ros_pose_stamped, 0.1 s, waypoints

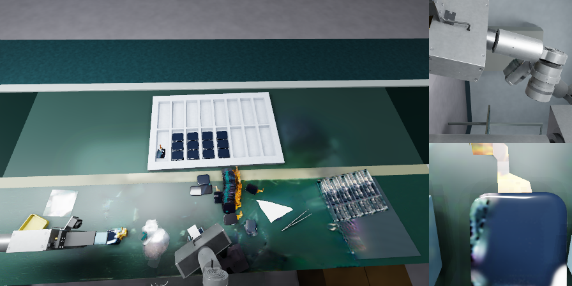R 348 24 22, 29 18 -94, 52 -85 0, 47. L 351 274 190, 1 -100 -1, 0 -1 100, 59. Camera 342 -12 770, 43 -4 -90, -3 -100 3
right_pose: {position: {x: 0.3478, y: 0.0241, z: 0.0219}, orientation: {x: -0.949, y: -0.266, z: -0.164, w: 0.047}}
right_gripper: {position: 0.0469}
left_pose: {position: {x: 0.3506, y: 0.2744, z: 0.1904}, orientation: {x: 0.709, y: 0.006, z: 0.004, w: 0.705}}
left_gripper: {position: 0.0593}

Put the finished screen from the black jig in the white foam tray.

right_pose: {position: {x: 0.3491, y: 0.0233, z: 0.0227}, orientation: {x: -0.948, y: -0.267, z: -0.168, w: 0.044}}
right_gripper: {position: 0.0503}
left_pose: {position: {x: 0.3505, y: 0.2750, z: 0.1909}, orientation: {x: 0.709, y: 0.007, z: 0.000, w: 0.705}}
left_gripper: {position: 0.0597}
